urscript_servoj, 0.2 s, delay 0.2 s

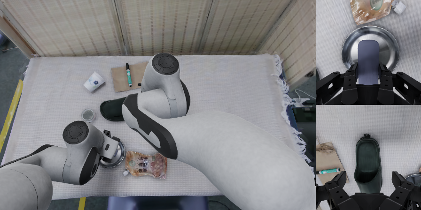R joints 11 15 13 -123 8 146 64, 548 11 176, 10 19 -98, -99 5 -9, 85. L joints -4 4 -3 -160 3 164 57, 374 200 61, 1 1 -100, -93 37 0, 35. Camera 247 -24 910, 36 -1 -93, -2 -100 0
servoj([0.1991, 0.2557, 0.2229, -2.1438, 0.1457, 2.5563, 1.1193]) # right
rq_move(1) # right
servoj([-0.0681, 0.0669, -0.0580, -2.7971, 0.0464, 2.8679, 0.9921]) # left
rq_move(149) # left

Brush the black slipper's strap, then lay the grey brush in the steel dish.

servoj([0.2000, 0.2594, 0.2223, -2.1362, 0.1437, 2.5563, 1.1208]) # right
servoj([-0.0680, 0.0553, -0.0595, -2.8028, 0.0449, 2.8647, 0.9947]) # left
rq_move(254) # left
